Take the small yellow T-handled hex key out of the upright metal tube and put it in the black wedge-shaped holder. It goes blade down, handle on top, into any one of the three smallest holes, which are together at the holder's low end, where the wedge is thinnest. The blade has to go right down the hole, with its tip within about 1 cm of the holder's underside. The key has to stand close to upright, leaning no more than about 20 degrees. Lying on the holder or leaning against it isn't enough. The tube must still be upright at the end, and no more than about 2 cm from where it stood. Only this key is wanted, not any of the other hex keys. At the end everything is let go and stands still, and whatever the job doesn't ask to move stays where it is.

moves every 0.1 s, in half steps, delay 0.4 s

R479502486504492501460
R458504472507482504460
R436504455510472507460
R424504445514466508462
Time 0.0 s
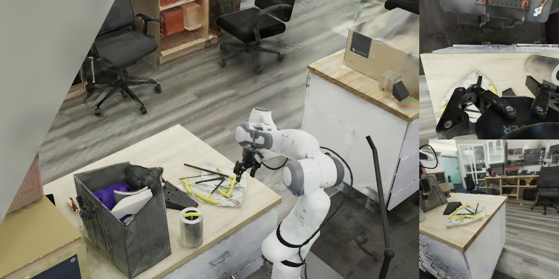C536 R544905718484597483427477436087e594810619

R425500441516466511472
R426500440515466513482
R426498438517464513492
R428498438515466515500
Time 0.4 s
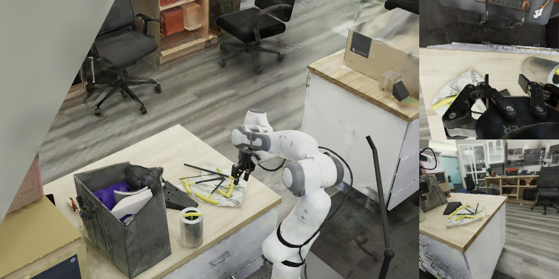C536 R539906715485598484432478430059e594810618

R426498438515466515500
R424500437515464515500
R428500440515466515500
R426500440515466515500
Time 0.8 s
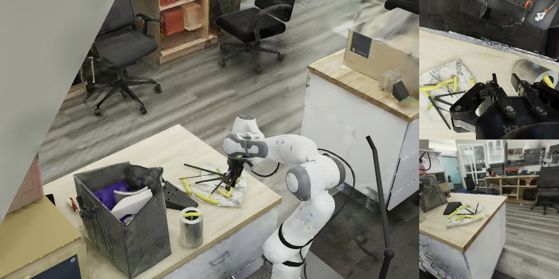C536 R527907708485598487446481418035e596810615

R424500439515464515500
R428500440515466513500
R426500440513464512500
R426500440513464512500
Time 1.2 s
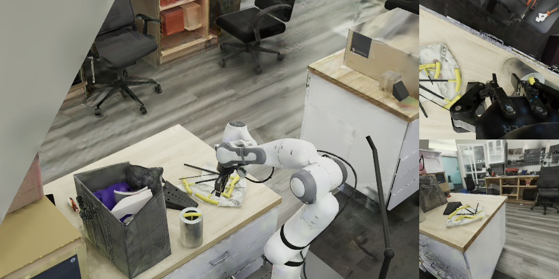C536 R515908699483598491462485409035e598811613

R428498445513466514500
R433498450513468514500
R444500457511472511500
R452500464508476508500
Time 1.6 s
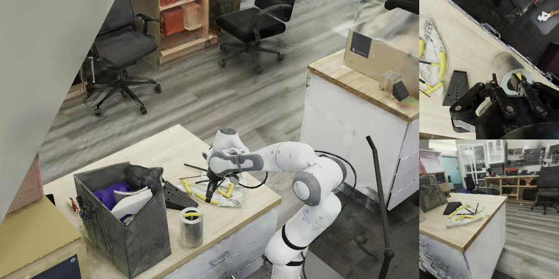C536 R504908691480598494479490403035e599811613

R464500471506482508500
R469500479504484507500
R471502484504488507500
R475502487504488507500
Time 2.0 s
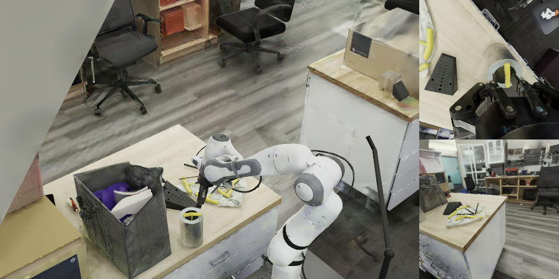C536 R494909684477597497494495400035e599811614

R477502487505490505500
R479502488503490505500
R479502488503490505500
R479502488503490505500
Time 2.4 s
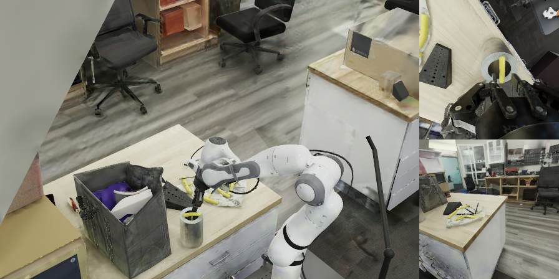C536 R490909680475597497502498400035e599811614

R482502491503494505500
R485502494501496504500
R490502497
R492502498
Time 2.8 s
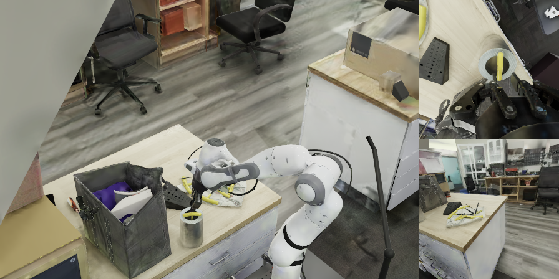C536 R487909679475597498506499400035e598811614

R492500498
R492500500
R494500498
hold
